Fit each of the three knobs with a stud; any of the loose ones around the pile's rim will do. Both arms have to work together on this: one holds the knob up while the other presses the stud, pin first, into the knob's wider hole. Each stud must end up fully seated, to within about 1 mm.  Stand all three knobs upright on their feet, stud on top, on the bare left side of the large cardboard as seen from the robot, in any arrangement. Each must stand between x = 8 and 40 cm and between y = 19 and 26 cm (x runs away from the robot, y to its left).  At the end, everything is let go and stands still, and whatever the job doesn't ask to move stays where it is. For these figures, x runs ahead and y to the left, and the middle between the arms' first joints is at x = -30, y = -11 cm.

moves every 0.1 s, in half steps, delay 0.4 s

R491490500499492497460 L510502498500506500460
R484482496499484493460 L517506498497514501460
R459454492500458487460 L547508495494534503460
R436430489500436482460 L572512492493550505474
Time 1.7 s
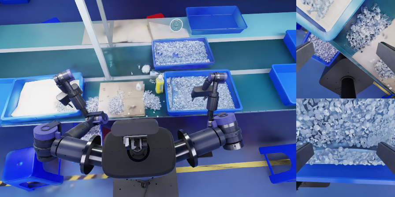C561 R598797405500600501600500508090e610780349 L359781393499600503570498571089e397771353

R426438491501428480468 L585516492491556504486
R421458491502424479486e491464561 L588516492489558503495
R420482490502424479500e491472547 L588516492491560504500
R421498491502424479500 L588516492491560504500
R420504490501424476500 L588516492491558504500
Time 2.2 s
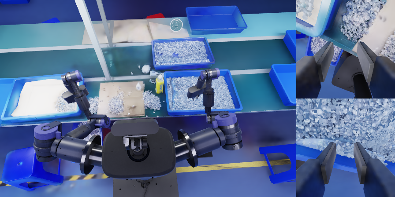C561 R584785403511599503586489550015e607776358 L373783392497600499590503543030e402773348

R420504490501426476500 L586516491491558504500
R417504491502426479500 L589516490489560503500
R417504491501426480500 L588516492489560503500e507504483
R417504491501424480500e471468539 L587516493491558504500e501504489
R417502491502424479500e470464541 L585516492491558504500
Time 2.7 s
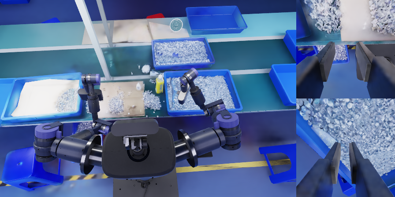C561 R563783399524596517528477593012e602769369 L397786390491599494599508487029e410774341

R417502491502424479500 L588516492491560504500
R415504490502426479500 L588516492491560504500
R415504490502426479500 L588516492492558503500e500494509
R415504490502424479500 L588514492492558503500e495490518
R417510491501426480500 L584516494491560504500
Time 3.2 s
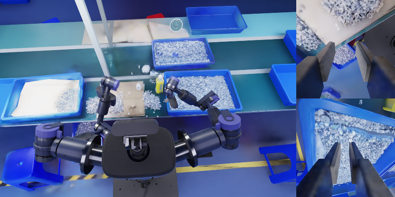C561 R541783397522591535455478587012e592762378 L420789389483598493576508435029e413773338

R421518491501428480500e470496500 L588516496491560504500
R434556493502436483500e493526478 L578526493491552504500
R444594491501446485500 L569536493494544503500e491488522
R461618493500458487500 L545560496496528503500e467504519
R474628498500468491500e537558450 L518582500497516501500
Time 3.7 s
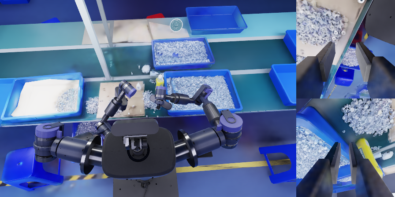C561 R518785394509587548406491534012e585757383 L444793387476597496529503404029e415771340

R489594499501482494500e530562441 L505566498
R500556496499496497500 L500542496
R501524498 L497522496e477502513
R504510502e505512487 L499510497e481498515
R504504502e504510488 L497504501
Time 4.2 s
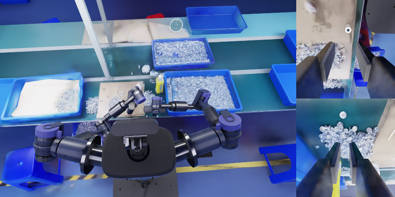C561 R508812392499587549400500499012e588765376 L454807386474596499505500400029e414770343

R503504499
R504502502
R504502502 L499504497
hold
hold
